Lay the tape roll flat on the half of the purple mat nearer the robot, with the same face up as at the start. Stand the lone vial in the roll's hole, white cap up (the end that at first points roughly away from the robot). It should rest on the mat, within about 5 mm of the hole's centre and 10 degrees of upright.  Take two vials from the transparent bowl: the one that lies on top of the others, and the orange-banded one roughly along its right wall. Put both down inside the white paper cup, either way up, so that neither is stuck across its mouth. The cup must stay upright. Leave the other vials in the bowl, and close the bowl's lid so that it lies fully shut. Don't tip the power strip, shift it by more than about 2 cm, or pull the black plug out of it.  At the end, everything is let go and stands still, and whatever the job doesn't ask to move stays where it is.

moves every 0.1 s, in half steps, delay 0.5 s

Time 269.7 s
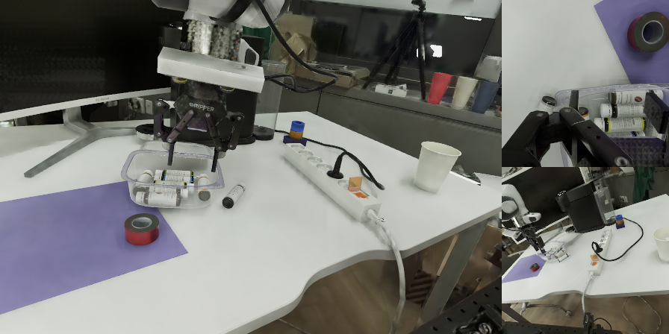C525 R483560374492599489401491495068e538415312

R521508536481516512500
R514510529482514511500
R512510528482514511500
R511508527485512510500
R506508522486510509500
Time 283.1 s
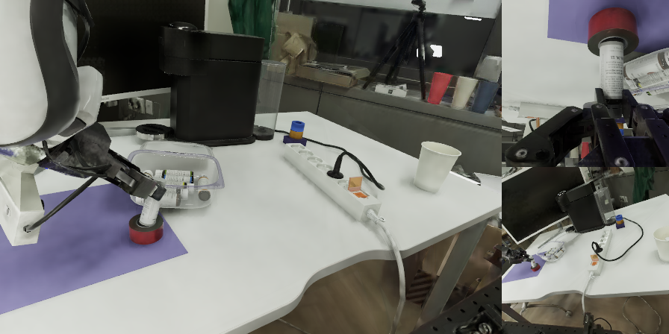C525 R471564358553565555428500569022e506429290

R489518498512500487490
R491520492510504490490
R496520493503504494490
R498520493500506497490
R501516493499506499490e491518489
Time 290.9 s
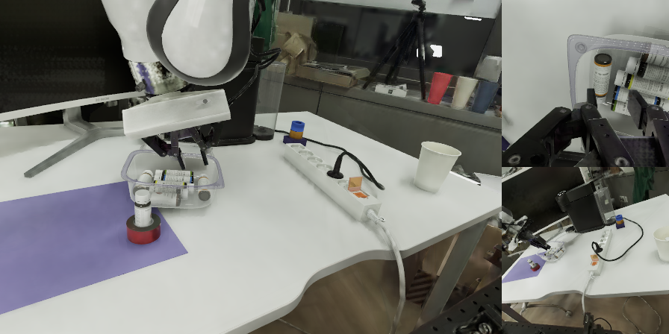C525 R481564385521590538405528485033e524420307

R505538518
R501530520506502500500
R503528520507502498500
R505528518507502498500
R505530518507502498500
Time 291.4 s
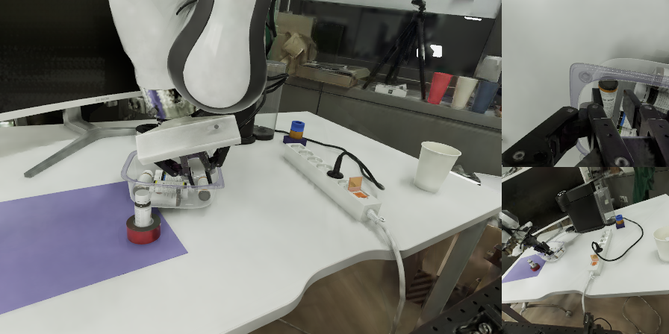C525 R485573383520591536405527484028e522423310

R506530517507502498500
R506530517506502497500
R503524517506502497500
R503520517506502497500
R502516516507502498500
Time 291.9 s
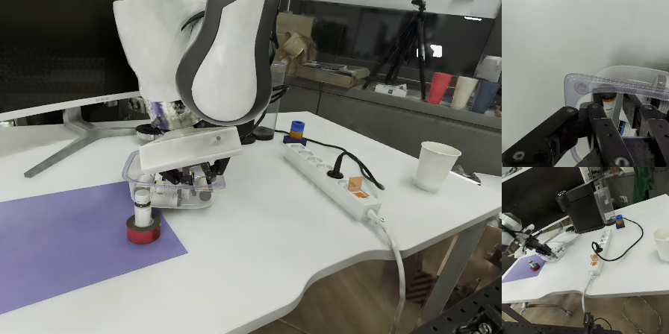C525 R486576384519591536405527483028e520426311

R502514516507502498500
R502514516507502498500
R502514516506502497500
R499514513
R499510510
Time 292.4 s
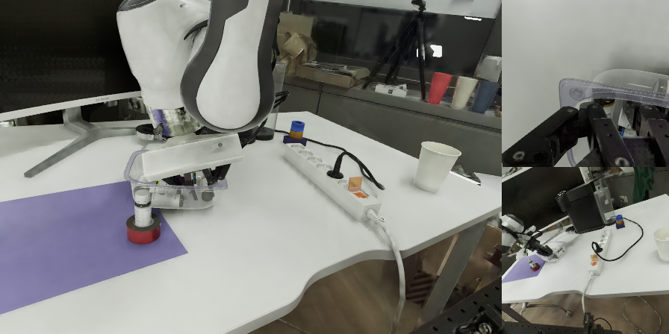C525 R486579384520591535405527483028e519427312

R497506506
R499504501
hold
R497502497
R497502497
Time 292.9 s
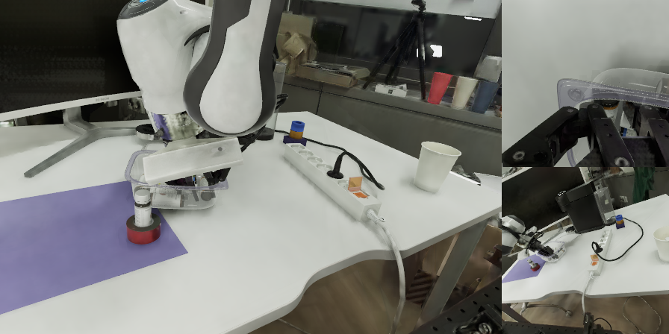C525 R487580385520591537405528485028e518428313

R498502496
R498502496
R498502496
R498500496
R498500496
R498500496
R498500496499500501471
R498500496499500501471
R498500496499500501474
R500500497499500501477
R500500497499500501477
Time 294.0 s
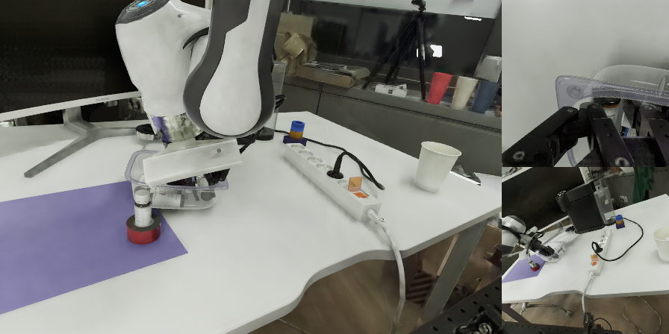C525 R487580386521590538405528485028e517429313

R500500497499500501477
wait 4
R493478496
R486454495
R483430495
R484408499500502503490
R497390506500504506490
R514382508499508507490
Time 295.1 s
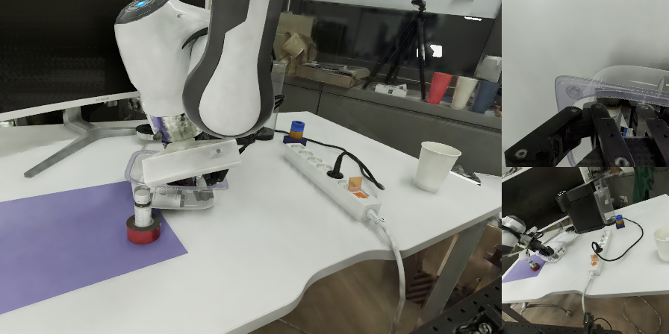C525 R487580386521590538405529485022e517429312

R543382510498512511490
R565388509496516516490
R584396510496520521490
R592404510497522524490
R592410510498524528490
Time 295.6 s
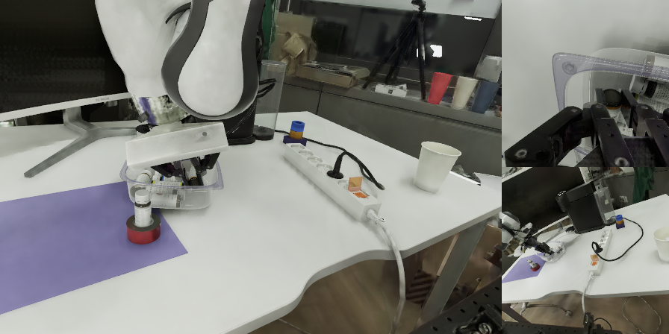C525 R481572386520590539405527487022e520425310

R592414510497524530490
R591416508498524531490
R588416508500522530490
R589416510500522530490
R591418508501524531490
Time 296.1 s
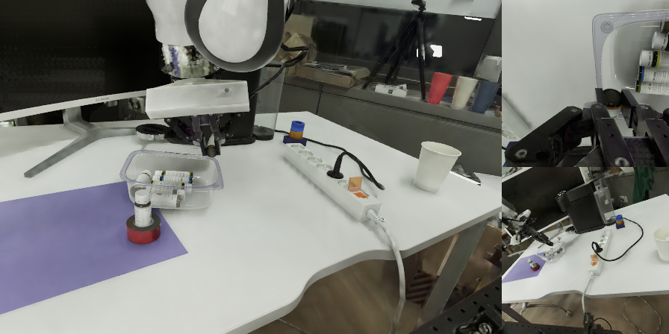C525 R490557390516591537401517500022e532415307

R594422511500524533490
R595426512500526533490
R598434512500526533490
R598438512501526534490
R600446514501526534490
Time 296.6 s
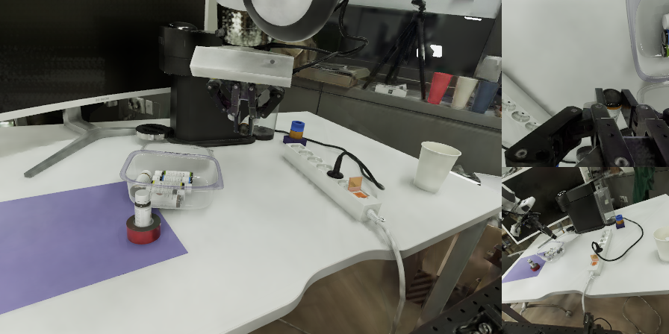C525 R503546395507594535401501517022e545408303

R601452515500528533490
R602460516500528533490
R603466519500528533490
R605474519497528533490
R605476522495528531490
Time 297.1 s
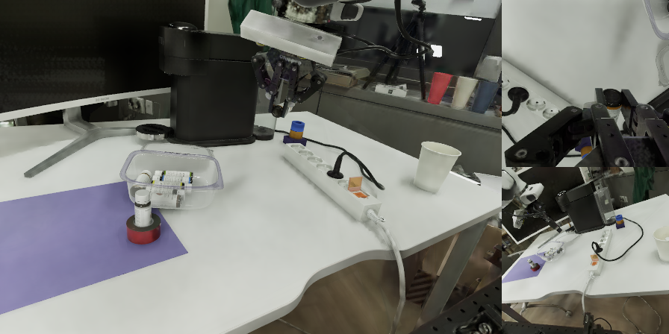C525 R519538400495594533409483536022e554404298

R603476528494528533490
R602474532493528534490
R602476535493528534490
R603480536491530533490
R603484539490530531490
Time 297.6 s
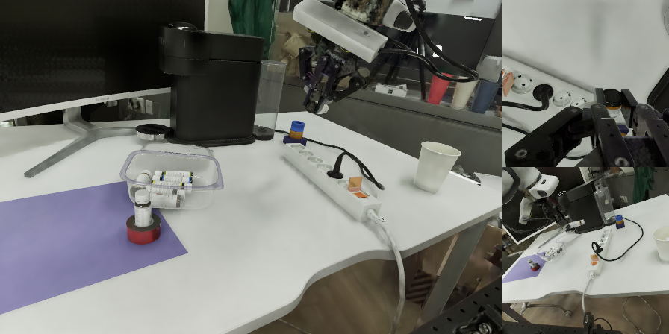C525 R536535403483593532423467555022e558403296

R603488539488530530490
R602490540487528532490
R603490542487530532490
R605490543484530532490
R605488543484532532490
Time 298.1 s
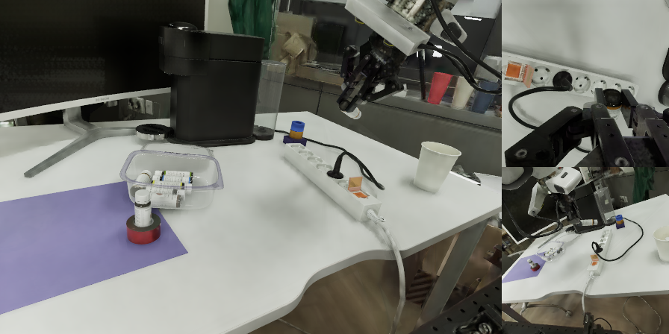C525 R553533408471591529444459572022e562404299

R603488545483532530490
R603488545483534530490
R603488548483534530490
R605488546483534530490
R606488547483534530490
